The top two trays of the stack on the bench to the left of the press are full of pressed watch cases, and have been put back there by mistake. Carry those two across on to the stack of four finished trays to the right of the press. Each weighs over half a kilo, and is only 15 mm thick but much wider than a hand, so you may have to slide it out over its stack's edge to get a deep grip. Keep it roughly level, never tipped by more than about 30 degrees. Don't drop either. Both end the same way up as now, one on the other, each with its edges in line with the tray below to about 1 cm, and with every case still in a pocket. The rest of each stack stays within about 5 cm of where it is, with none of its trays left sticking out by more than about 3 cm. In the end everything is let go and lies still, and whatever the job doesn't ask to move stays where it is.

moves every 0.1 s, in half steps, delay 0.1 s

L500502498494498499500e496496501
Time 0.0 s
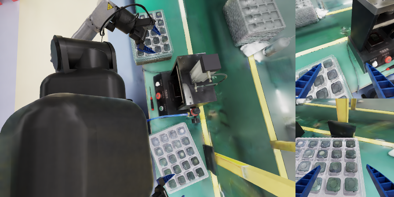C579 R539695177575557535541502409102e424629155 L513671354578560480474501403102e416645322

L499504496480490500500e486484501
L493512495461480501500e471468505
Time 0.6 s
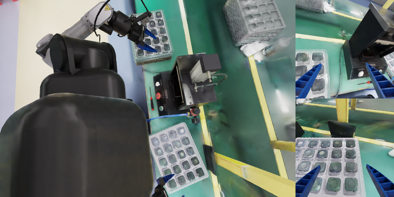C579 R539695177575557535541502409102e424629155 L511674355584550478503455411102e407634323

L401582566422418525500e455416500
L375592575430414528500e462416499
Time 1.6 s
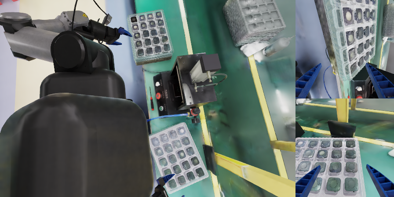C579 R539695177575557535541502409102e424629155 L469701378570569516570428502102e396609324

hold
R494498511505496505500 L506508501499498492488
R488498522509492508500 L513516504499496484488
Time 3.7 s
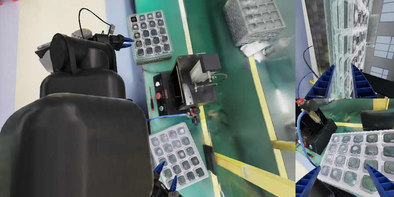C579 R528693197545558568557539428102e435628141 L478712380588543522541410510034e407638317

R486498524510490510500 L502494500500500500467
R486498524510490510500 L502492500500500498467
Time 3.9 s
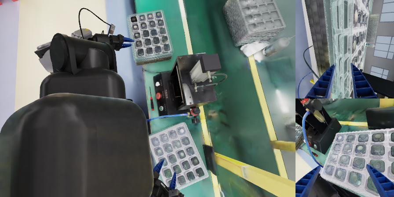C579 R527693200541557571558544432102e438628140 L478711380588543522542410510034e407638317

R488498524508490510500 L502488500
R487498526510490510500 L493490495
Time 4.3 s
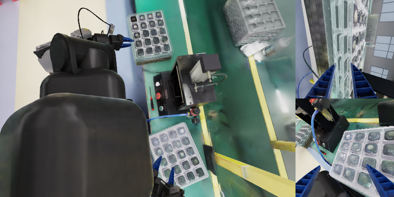C579 R524692205532554578559553439102e442630138 L477710380588542522541409510033e406637317

R488498524510490510500 L477496490
R488498524510490510500 L477498490
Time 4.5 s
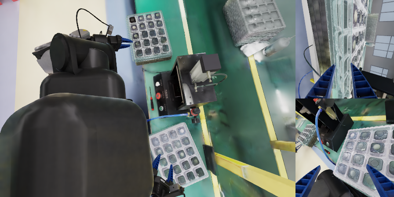C579 R523692208527552581560557443102e444631138 L475710378588542522541409510033e405637315

R487498526510490510500 L475496490
R485498526510490510500 L473498489
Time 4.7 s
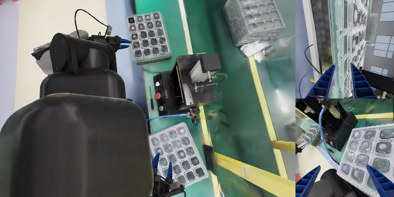C579 R521691210523550584560561448102e446632138 L473710377588542522541409510033e405637314

R488498524510490510500 L475498490
R488498524510490510500 L475496490
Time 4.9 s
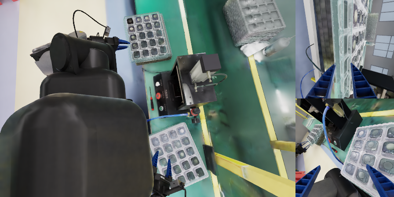C579 R520691213518547586559565452102e449633138 L471710376588542522541409510033e404636313

R487498526510490510500 L475496490
R485498526510490510500 L473498489
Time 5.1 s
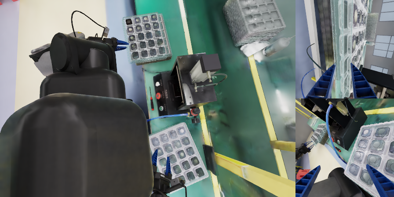C579 R519691215513544589559569457102e451635138 L469710374588542522541409510032e404636312

R486498524508490510500 L475498490
R488498524510490510500 L475498490
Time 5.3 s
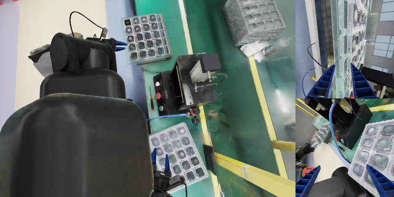C579 R517691218509542590558572461102e453636138 L467710373588542522541409510032e403635311

R487496526512490510500 L475496490e490486498
R487496528510490510500 L473496489e490486498
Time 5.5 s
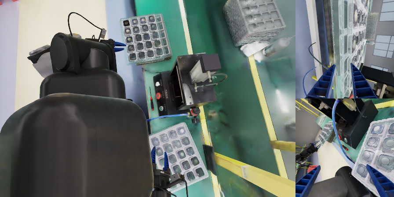C579 R516690220504539592556575466102e456638138 L465710372588542522541409510032e403635311

R487496526508490510500 L476500488
R488496524510492510500 L487506494500500500535
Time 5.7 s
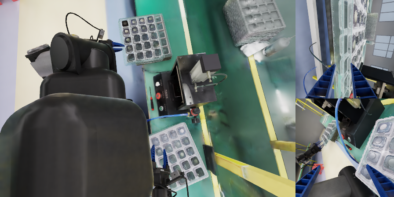C579 R514690223499536593555578471102e458640139 L462710371588542522541409510032e402634310

R488498524510492510500 L494510497500500500535
R487498526510490510500e533508500 L498508500500500500528
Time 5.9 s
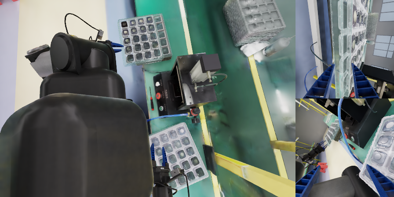C579 R513689225495532595553581475102e460641140 L461711370588542522541409510047e402634310

R487496528512490510500e537506498 L502504500500500500509
R486500524510490510500 L509502506504492489500
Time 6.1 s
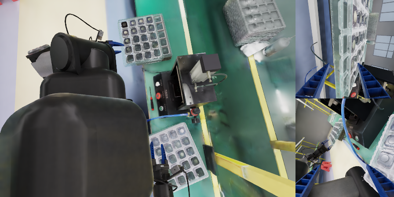C579 R512689228491527596550584480102e463642140 L461711370588542522541409510065e402635310

R486500524508490510500 L517500509508484477500
R487496526511490508500 L521500510509478471500
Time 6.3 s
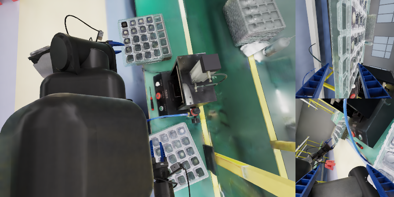C579 R510689230487524596548586485102e466643141 L462711371589537526536407509066e404637309

R487496526511490508500 L520500514511480473500
R493498517507494505500e529498497 L515500509507488483500e522524500
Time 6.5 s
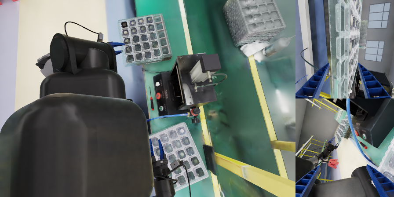C579 R509688233482519596545589491102e469645142 L464711372590525535524403507066e408643307

R493498515505494505500e530494491 L513500508505488485500e520520503
R488502512505492507500 L513502504505488483500
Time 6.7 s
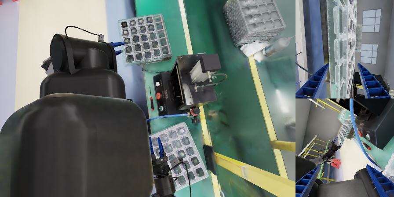C579 R508688234481517597545589493102e471645143 L465711373590520539520402506066e410645307

R489498514507494507500 L513504504505486483500
R493498515507494507500 L513500508504490489495
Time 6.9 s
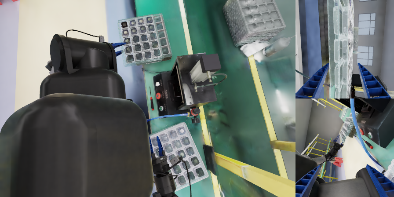C579 R507688235478515596543590496102e473645143 L466711374589514543513401505066e413648307

R493498515505494505500e526500503 L513500508503496494495
R493498515505496505500e527496499 L513498508503498496500
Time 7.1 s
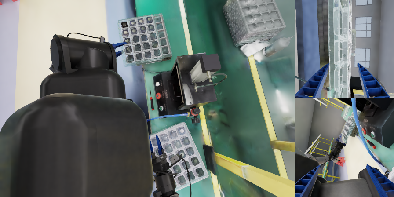C579 R507687237476512596541591499102e475646144 L467711374588511546510401504063e415650307

R492502509503494505500 L511498506501498496500
R494502509503496505500 L511500506501496496495
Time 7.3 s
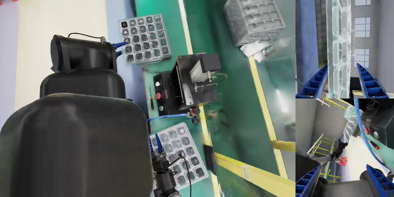C579 R506687238474510596539592501102e477646144 L469711375588510546509400504061e416651308

R494500511504496503500 L509500506501496496495e500498510
R492498511504496503500 L509500506e500496514
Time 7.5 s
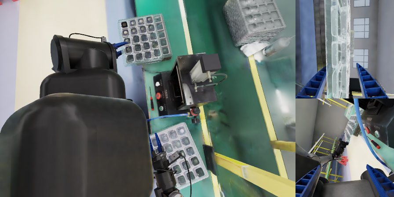C579 R505687239473509596538593502102e479646144 L470710376588508548507400503058e417651308

R494498509504496503500e523496498 L508506499
R497498508504498503500e525494496 L506502501500500498500
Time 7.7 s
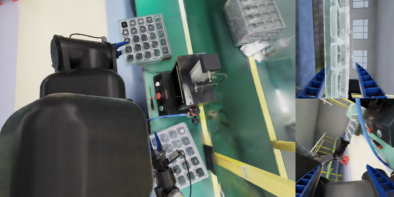C579 R505687240471507596537593505102e480647145 L471711376588507548507400503057e417651309

R495504503502496502500 L507500505
R495502503 L506500503
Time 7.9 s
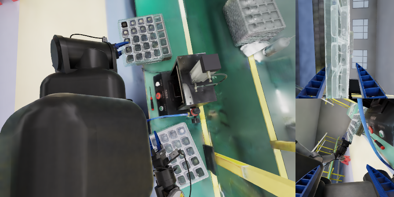C579 R504687241470506595536593506102e482646145 L471711376588507548506400503057e417651310

R497500506502498502500 L505498505502498498495
R497498508504498503500 L505500505502496498495
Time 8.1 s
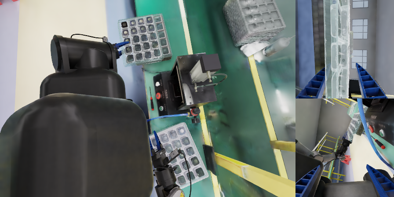C579 R504687241470505595536593506102e482647145 L472711377588506548506400503056e418651310

R497498508503498505500e520498502 L508500503
R497500508503498505500e522494500 L508500503e500498510
